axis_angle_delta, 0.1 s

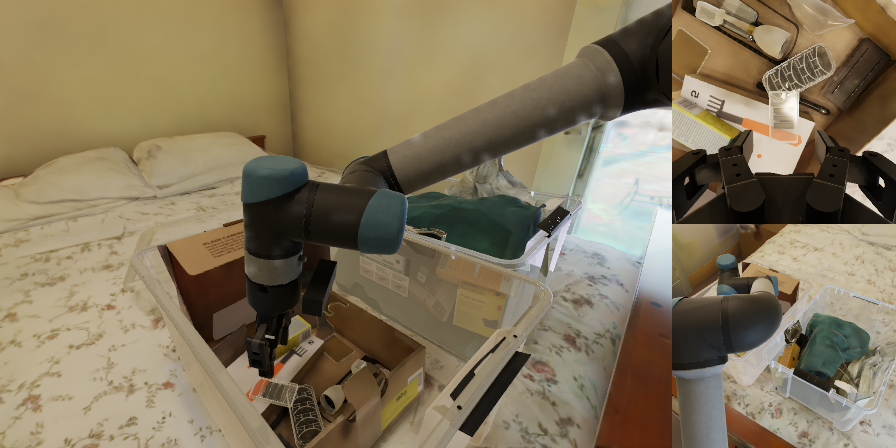R 538 587 63, 9 5 -99, -59 80 -1, 56. Camera 190 766 453, 68 -61 -41, -67 -74 -2

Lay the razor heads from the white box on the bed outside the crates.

position: 0.2 0.1 -2.0; rotation: 0.50 -0.20 -0.84 0.1; gripper: 5.6
